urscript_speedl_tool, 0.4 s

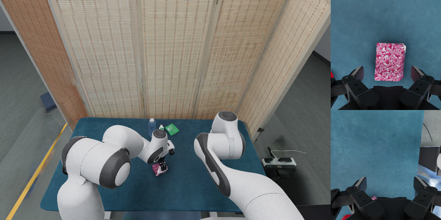R 257 797 444, 3 100 0, 2 0 -100, 85. L -16 1035 535, -1 100 1, 47 1 -88, 85. Camera 1100, 2 71 71, 100 -2 0

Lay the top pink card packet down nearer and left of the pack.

speedl(in_tool([0.000, 0.000, 0.000, 0.00, 0.00, 0.00]), a=5) # right
rq_move(0) # right
speedl(in_tool([0.002, 0.003, 0.034, 0.00, 0.00, 0.00]), a=5) # left
rq_move(0) # left
